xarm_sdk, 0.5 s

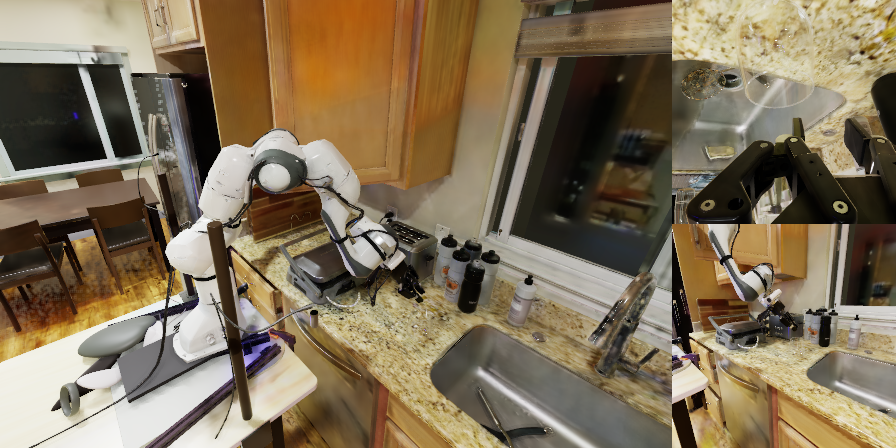R 554 -364 396, 39 -55 -74, 88 47 12, 36. Camera -226 -831 1089, 58 69 -44, 76 -65 0
arm.set_servo_cartesian([553.6, -363.6, 396.4, 171.0, 41.5, 112.0])
arm.set_gripper_position(359)

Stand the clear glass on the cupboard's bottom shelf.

arm.set_servo_cartesian([558.9, -371.1, 357.1, 170.9, 41.3, 111.8])
arm.set_gripper_position(358)
